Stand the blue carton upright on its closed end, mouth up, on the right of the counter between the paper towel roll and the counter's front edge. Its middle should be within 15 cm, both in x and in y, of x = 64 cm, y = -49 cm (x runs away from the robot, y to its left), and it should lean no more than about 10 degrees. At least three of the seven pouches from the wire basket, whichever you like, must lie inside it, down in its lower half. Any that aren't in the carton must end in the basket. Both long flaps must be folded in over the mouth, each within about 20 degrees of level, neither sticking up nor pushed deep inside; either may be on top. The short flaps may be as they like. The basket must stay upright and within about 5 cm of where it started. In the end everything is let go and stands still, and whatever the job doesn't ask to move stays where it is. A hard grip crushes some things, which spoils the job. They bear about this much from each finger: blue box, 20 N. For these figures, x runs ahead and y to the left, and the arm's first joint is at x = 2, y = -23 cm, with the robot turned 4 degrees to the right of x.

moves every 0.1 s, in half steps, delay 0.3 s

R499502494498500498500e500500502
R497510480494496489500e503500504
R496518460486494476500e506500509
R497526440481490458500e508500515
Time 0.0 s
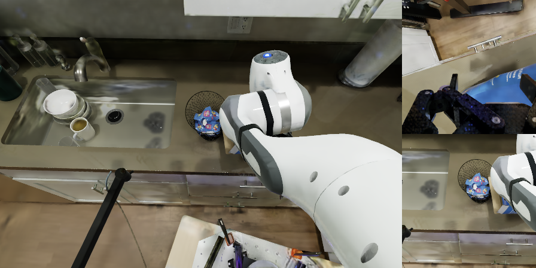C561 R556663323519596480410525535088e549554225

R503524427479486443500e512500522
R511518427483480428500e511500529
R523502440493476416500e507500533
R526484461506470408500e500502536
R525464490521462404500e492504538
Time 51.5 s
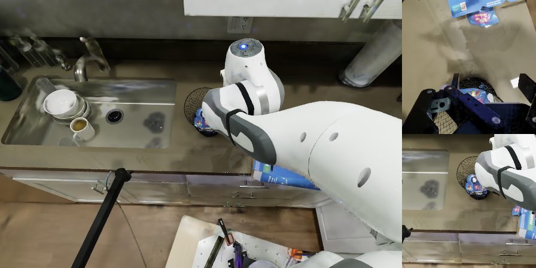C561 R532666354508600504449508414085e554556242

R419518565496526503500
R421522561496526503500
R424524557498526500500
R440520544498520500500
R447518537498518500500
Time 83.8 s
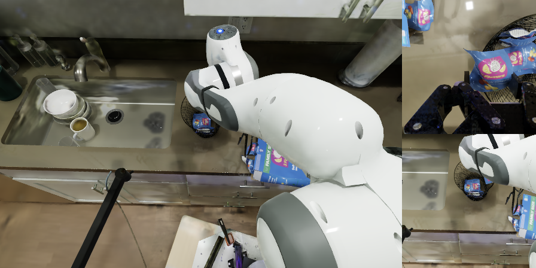C561 R527670365510599501401510512058e546560255

R554460431492458499490
R557460426492456499490
R551462437492462499490
R552462435492460499490
R551462437492460499490
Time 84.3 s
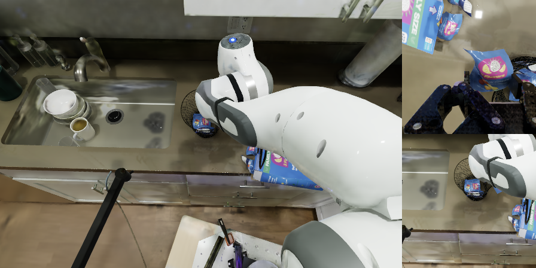C561 R535669354513599498402512487058e551557247

R551464439492462499490
R538464456496472501490
R535466462496476503490
R529466467496478503490
R530468471496478503490
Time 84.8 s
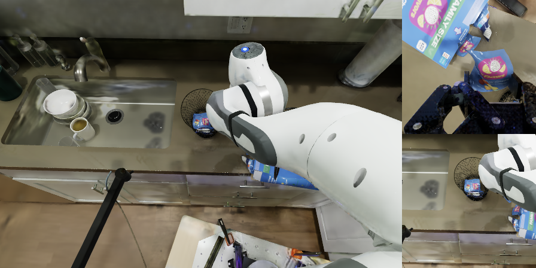C561 R543668344515599496407513466058e555555239

R528468473496480501490
R525466478496482503490
R523466480498484502490
R523466482498486502490
R523468482498486502490
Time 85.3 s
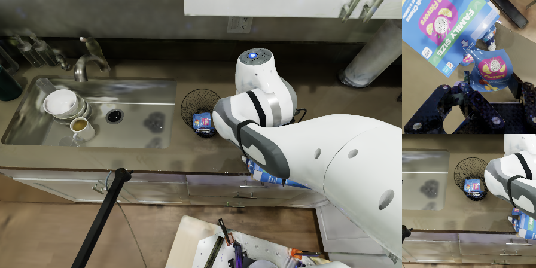C561 R546668339516599495410512457058e557554234

R522468484498488502490
R517468489493446505490
R513468494485406506490
R510470496479374509490
R504470497478360512490
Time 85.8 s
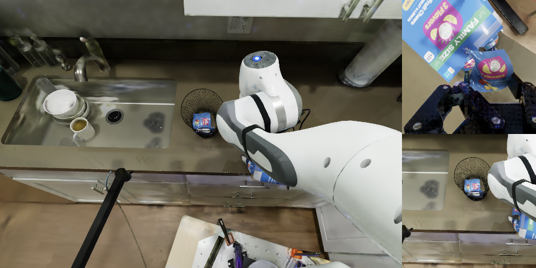C561 R549668336517598494414512450058e558554232

R502470500483398509490
R500470500491438507490
R500468500497470505490
R500468502499484504490
R502468502501490504490
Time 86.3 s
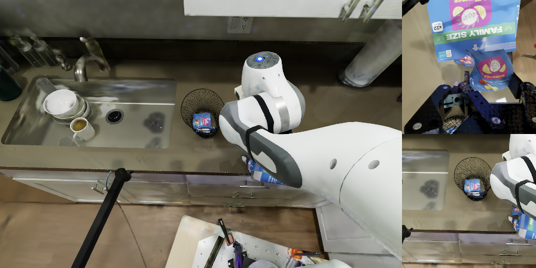C561 R550668335517598494466500406058e560554231

R502468502501492504490
R502472502
R500478502
R499488504
R499496504
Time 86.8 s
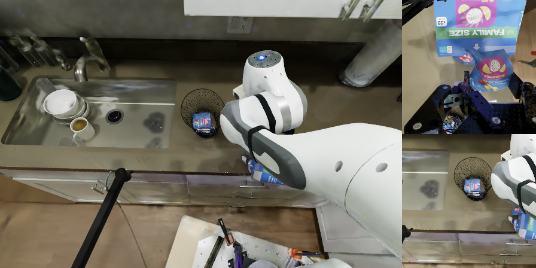C561 R550665335516599494473499404058e561554230

R499502504
R501504504
R501504504
R501504504
R501504504
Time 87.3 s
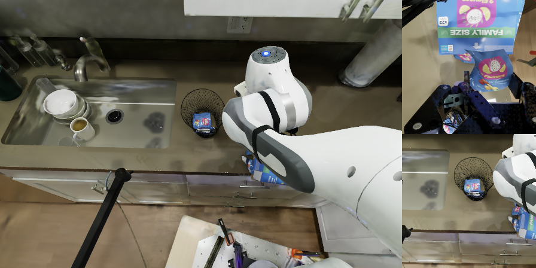C561 R550663335515599495474499404058e562554228

R501504504
R501504504
hold
hold
hold
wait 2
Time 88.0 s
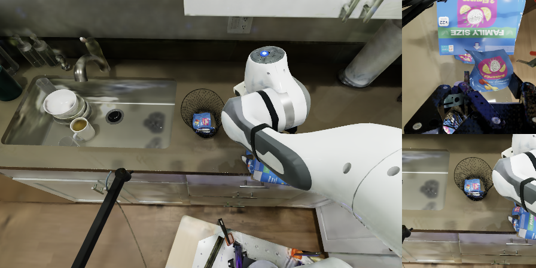C561 R550664335516599494474499404058e561554230

R485524504500502498490
R467548509501504496490
R467546511
R456562517503504495490
R451572520503506495490
R447580523505506495490
R445586523505506495490
R454586519505506495490
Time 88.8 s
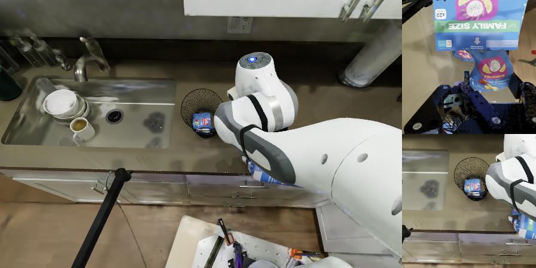C561 R546671336518598493472499404058e558554236

R464584518504506497490
R480580517504504497490
R492578515
R509568509
R527558502
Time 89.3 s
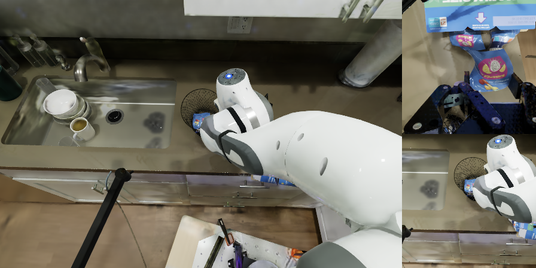C561 R539685339521597493470500404058e552556245

R542544495505504503490
R551532490505504503490
R552518486
R546508485
R532504487505496503490
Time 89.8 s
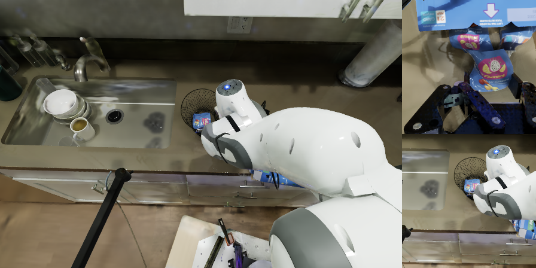C561 R542695340523597493469500405058e548558252

R526498486505496503490
R520494487505496505490
R520492485505496505490
R518492485505498505490
R518494485505498505490
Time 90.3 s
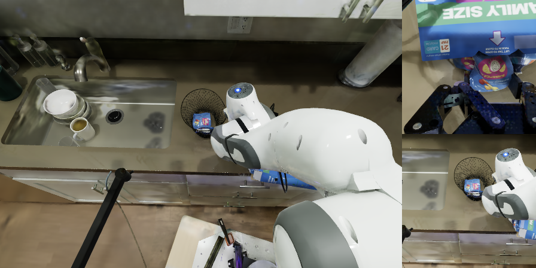C561 R550697339523597492468500405058e550558252

R518496485505498505490
R518496485505496505490
R514496486505496505490
R508496489505496505490
R504496489505496505490
